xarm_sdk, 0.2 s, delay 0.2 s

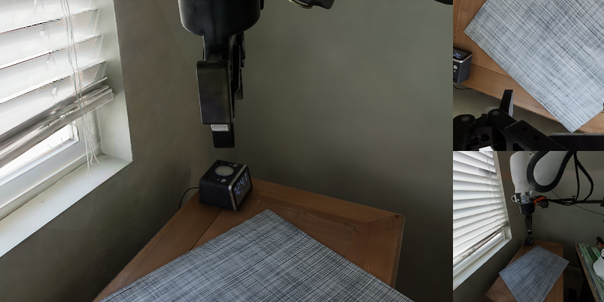R 401 -60 323, -2 -19 -98, -23 95 -18, 87. Camera 255 336 513, 31 -82 -48, -94 -35 0
arm.set_servo_cartesian([400.5, -60.1, 323.3, -169.3, -3.6, -166.9])
arm.set_gripper_position(850)

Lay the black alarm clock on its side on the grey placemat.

arm.set_servo_cartesian([428.4, -102.0, 285.6, -167.9, -11.3, -155.2])
